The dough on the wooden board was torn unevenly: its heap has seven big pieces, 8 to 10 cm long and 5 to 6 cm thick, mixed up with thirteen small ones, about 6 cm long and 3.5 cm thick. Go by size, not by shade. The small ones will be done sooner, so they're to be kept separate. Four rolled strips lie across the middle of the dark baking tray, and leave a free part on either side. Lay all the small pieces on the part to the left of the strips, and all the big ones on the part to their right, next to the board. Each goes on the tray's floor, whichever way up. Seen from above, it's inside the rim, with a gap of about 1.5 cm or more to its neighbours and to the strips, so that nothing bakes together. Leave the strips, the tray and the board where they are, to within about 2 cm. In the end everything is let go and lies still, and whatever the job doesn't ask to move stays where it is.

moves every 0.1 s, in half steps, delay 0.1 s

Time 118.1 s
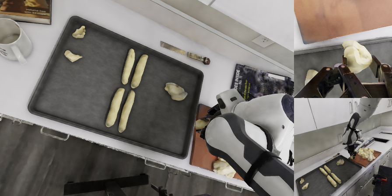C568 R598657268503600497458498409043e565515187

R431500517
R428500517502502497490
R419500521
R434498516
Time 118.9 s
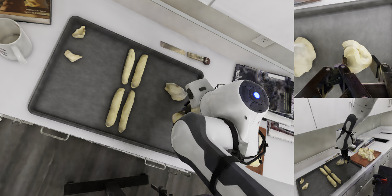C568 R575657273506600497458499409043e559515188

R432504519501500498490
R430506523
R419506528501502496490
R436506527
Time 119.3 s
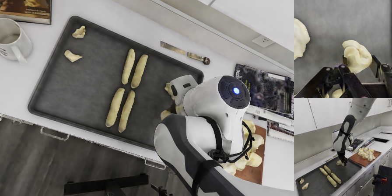C568 R564657275506600497459500409043e555515188

R431508531
R428512532497502498490
R419512535
R436512532
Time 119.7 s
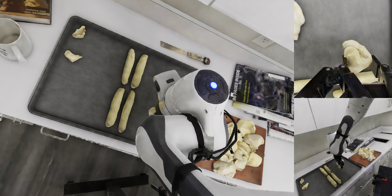C568 R553657277507600498459501409043e552516189

R433512532498500496490
R430514533
R417514534496502495490
R432512529
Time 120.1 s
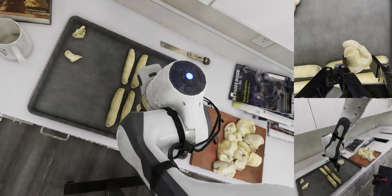C568 R542658280509600498459501409043e548518192

R428512532
R427512533
R418514537495500497490
R434514531
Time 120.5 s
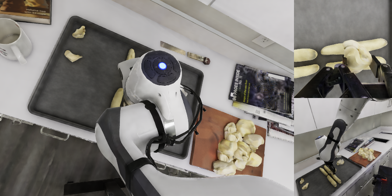C568 R531658283509600497459501409043e545520194

R428514532
R426516532
R415514534496502495490
R432514529
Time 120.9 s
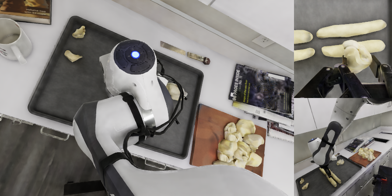C568 R520659286510599496460501408043e541523197

R427516531
R423516533
R414516536498502496490
R431516531
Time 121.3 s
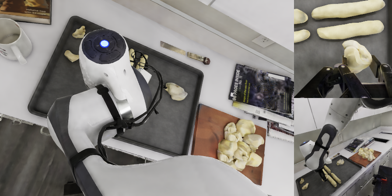C568 R508659289511599496460501408043e536526200

R426518532
R423518533496502495490
R414518536496502495490
R431518531
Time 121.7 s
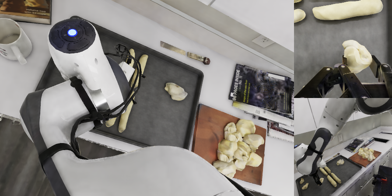C568 R497659292513599496460501408043e532530203

R428530532
R428540532495500497490
R431542531
R443556527
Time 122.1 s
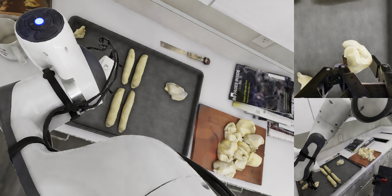C568 R487662294514599495461500408043e527536206

R461564522
R474564517
R484552516
R490544515
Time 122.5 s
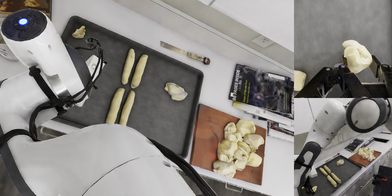C568 R483669295515599493461500408043e524542209

R491538513
R492534512
R492534512
R494532513
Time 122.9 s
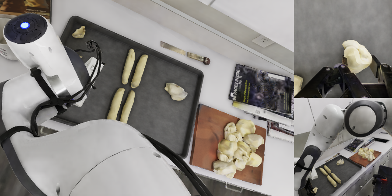C568 R484673295515599492461499408043e523545211

R493532514
R493534514
R493532514
R494526516
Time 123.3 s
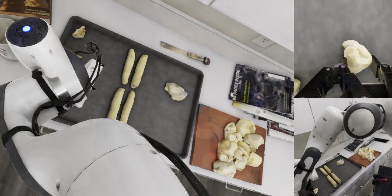C568 R484675295515599492461499408043e523546211

R494522516
R494518516
R494516516
R494514516503502499515
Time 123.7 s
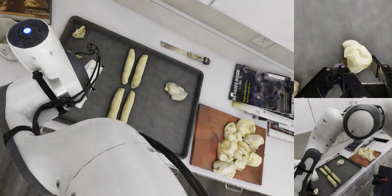C568 R484676295515599492461499408043e523547212

R494516516503502499515
R495514511502502501515
R496512509502502501509
R497506505
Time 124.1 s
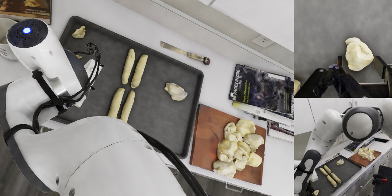C568 R483678296515599493460500408058e522548212

R499502502
hold
hold
R501498498
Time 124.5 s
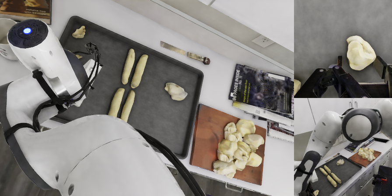C568 R483678297515599493460500409058e522549213

R502498497
R502498497
R502498497
R502498497
R502498497
R502498497
R502498497
R502498497
R502498497
R502498497
R501498496
R501498496
R501498496
R501498496
R499498497
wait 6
R497486501
R494470501
R496440502
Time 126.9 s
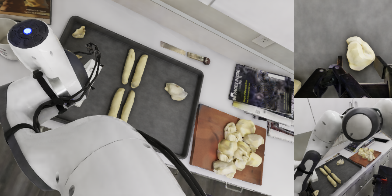C568 R483677297515599494460500409058e522547212

R498416499
R526416483498500499500
R552426469498502499500
R577440457497502501500
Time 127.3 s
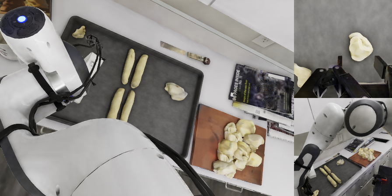C568 R483666298514599496459502409058e525542209

R566464462
R572478464499500502522
R575488463503498502522
R585492463503498502520
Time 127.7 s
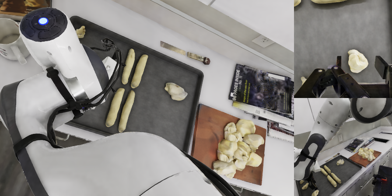C568 R494662293514599496456502410070e530533205

R572492468503496502510
R574488468503496502500
R577486467503496502500
R586486464503496502500
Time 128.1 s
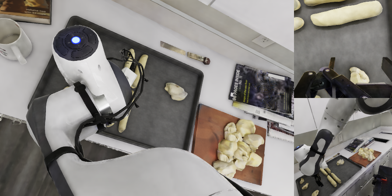C568 R505661289513599497454503411080e534528201

R572488471
R574486472503496502500
R577486472505496503500
R585486470505496503500
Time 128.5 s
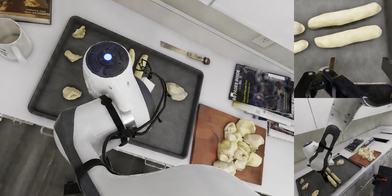C568 R517660284512599499452504412080e539523197

R570488474
R573486474503496502500
R575486473503496502500
R584486472506496502500
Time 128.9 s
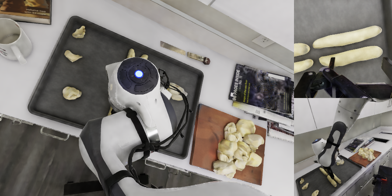C568 R528660280511599500451505413080e543519192

R569486479504496501500
R572486478504496501500
R575484478505496503500
R584486474505496503500
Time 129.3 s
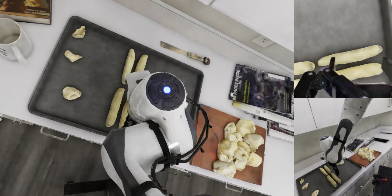C568 R539659276510599502449507414080e547516188

R571486480503496502500
R572486478503496502500
R574484479505496503500
R580484477505496503500
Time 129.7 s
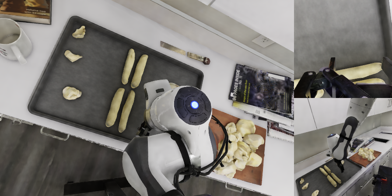C568 R551658271509600503448508415080e551513185

R567486482505496503500
R570486482505498503500
R573486481505498503500
R582486478505498503500
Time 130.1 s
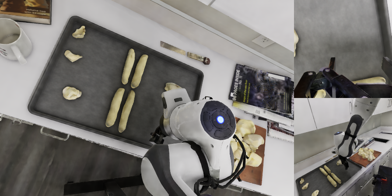C568 R562657267508600505447509416080e555511181

R568486485505496503500
R570484484505496503500
R574484482505498503500
R585484480505498503500
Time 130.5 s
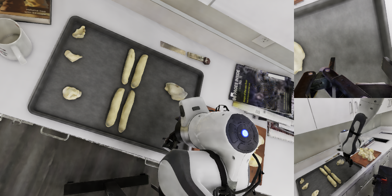C568 R573657263507600507445509417080e558510178

R571486487506498502500
R574486487506496502500
R575486485506496502500
R585486480505496503500
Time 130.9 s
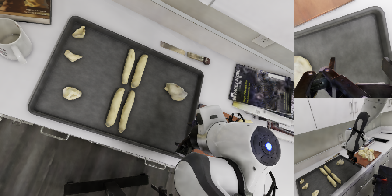C568 R584656258506599508444511418080e560509175

R572486486505496503500
R575486485506498502500
R578486484506498502500
R587486481506498502500
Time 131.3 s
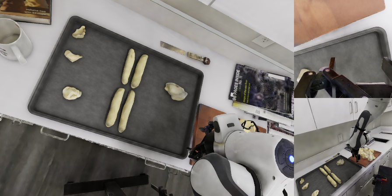C568 R595655254505599510442511419080e563509173

R574486487506496502500
R578486487506496502500
R581486487506496502500
R590484483506496502500
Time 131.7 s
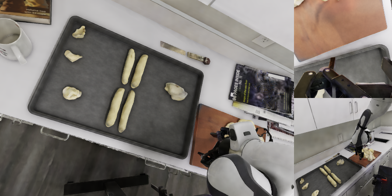C568 R606654250504599512440512421080e565508171

R576486490
R579484493504496501500
R584484493506498502500
R594484493505498503500
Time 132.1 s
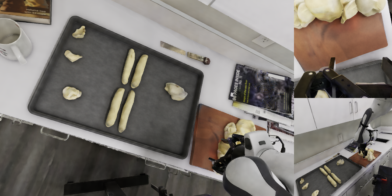C568 R617654245504599514439513422080e567508170

R582486497
R584488496502496504500
R587490495502496504500
R597492492504496505500
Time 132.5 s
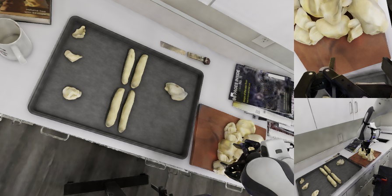C568 R628652241504598517437515424080e570508169

R584496496501496506500
R587498495501496506500
R592498496501494506500
R600498494503496507500
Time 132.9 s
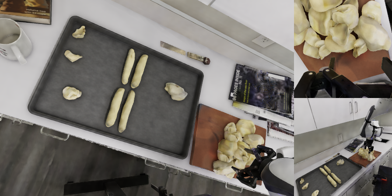C568 R639651236503598518436516425080e573509169

R585500499502494504500
R589500497502496504500
R589500497503494507500
R589498497503494507500
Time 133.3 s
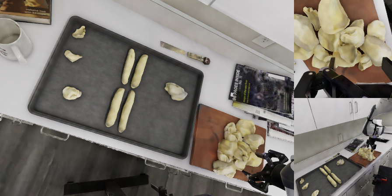C568 R650650232502598520434516426080e576510170

R588498498504494505500
R566500505502494504500
R555506510502494504500
R549508513502494504500
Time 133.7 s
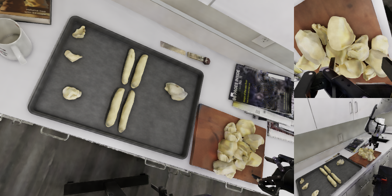C568 R658649229502598521433517427080e580512171

R548510515502494504500
R546510514502494504500
R544510513502492504500
R542508513502492504500
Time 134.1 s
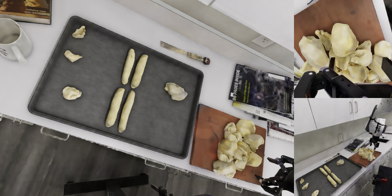C568 R662650228502598521433517428080e582513173

R539506514502492504500
R538506515502492504500
R535506516502494504500
R529506517502494504500
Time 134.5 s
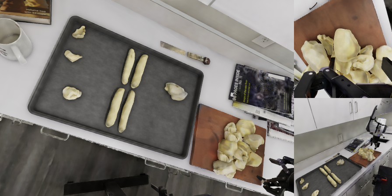C568 R665651227501598521432517428080e583514174

R524504518502492504500
R521504519502492504500
R518502519502492504500
R518502519502492504500
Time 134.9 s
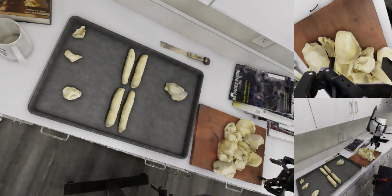C568 R666651228500598521433516428080e584515175

R519500518502494501500
R517500514
R511500509
R504500505
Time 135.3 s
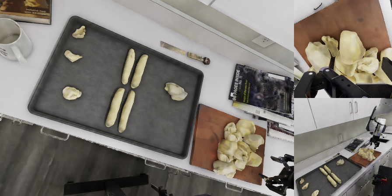C568 R668652230499598522434516426080e586516176

hold
R498496499
R497496498
R497496498
R497496498
R496496499
R496496499
R496496499
R496496499
R496496499
R496496499
R496498499
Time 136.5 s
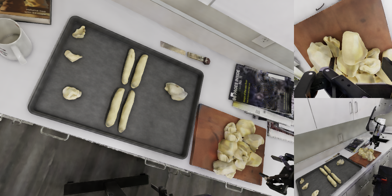C568 R669652230499598522435516426080e586516176

R495500497
R495502497
R495502497
hold
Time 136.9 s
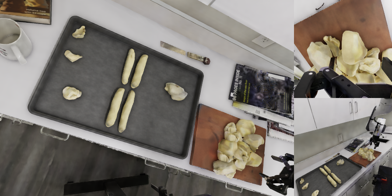C568 R668652230499598522435516426080e586516176

hold
hold
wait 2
R503506499502512497505
R502512497503524492505
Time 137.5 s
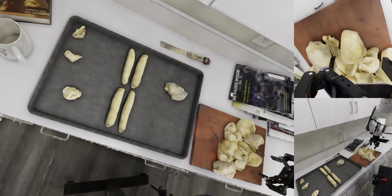C568 R668652230499597522434516427082e586516176

R503522495505534489500
R501530496504540486500
R503546502506538487500
R507560507505534489500
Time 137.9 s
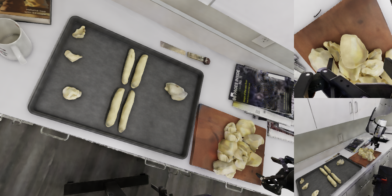C568 R668655229508596525424522439085e586517177

R513572513501522491500
R520584513499512494500
R526580512498504496500
R532574517
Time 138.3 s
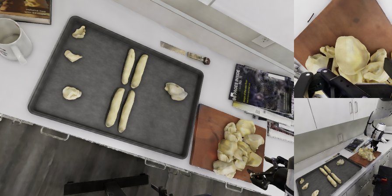C568 R666664230512596526419525447086e588519181

R535558516
R528562509
R526548508
R525532509
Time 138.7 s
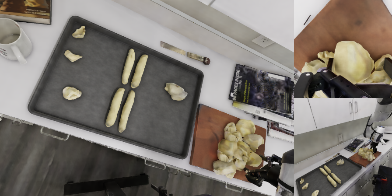C568 R668668232512596526418525448085e592523183

R522526507
R520524506
R520524506
R520524506
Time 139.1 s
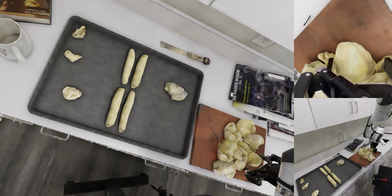C568 R669669232512596526419525448085e592523184

R518524505498500496460
R517524504498500496460
R514524504498500496460
R508528503497500498460
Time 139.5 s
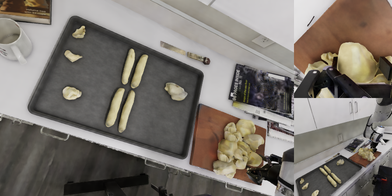C568 R671667232515595527419527448064e593523184

R499534502496498499460
R496538502496498502460
R494538501496498502460
R494538501496498502460
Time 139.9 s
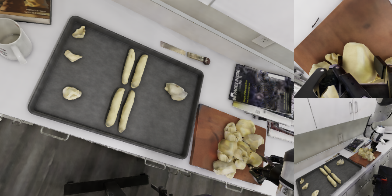C568 R672667232515595527419528448057e593523183

R493538503496498502460
R493538503
R494538501
R494538501
R493538503
R493526500
R491514496
R488488489
R483462482
R474428473495500504460
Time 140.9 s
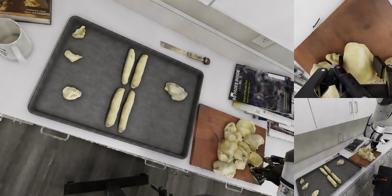C568 R672665231516595526420528447050e591522182

R468398469497500505460
R462376467499502504460
R458366465501502506463
R458398472501502506466
